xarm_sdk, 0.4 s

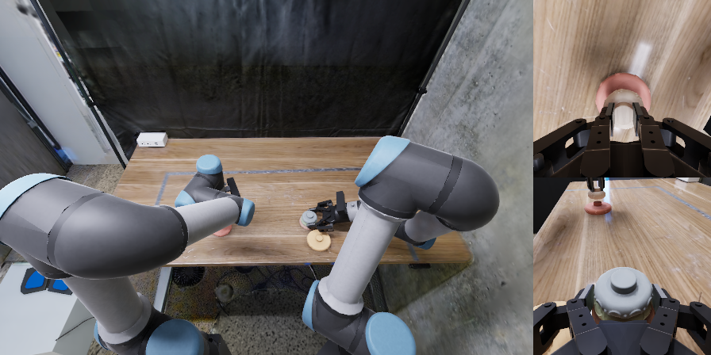R 468 -154 34, 15 87 -47, 98 -17 0, 62. L 456 206 77, 0 1 -100, -94 -33 0, 20. Camera -121 44 930, 68 -2 -74, -3 -100 0
right.set_servo_cartesian([467.8, -153.8, 34.2, -180.0, -61.7, 80.0])
right.set_gripper_position(621)
left.set_servo_cartesian([455.6, 205.9, 77.5, 179.9, 0.4, -70.9])
left.set_gripper_position(199)

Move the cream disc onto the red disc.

right.set_servo_cartesian([467.8, -153.8, 34.2, -179.9, -61.7, 80.0])
right.set_gripper_position(218)
left.set_servo_cartesian([454.4, 209.2, 79.7, 180.0, 0.3, -70.1])
left.set_gripper_position(0)
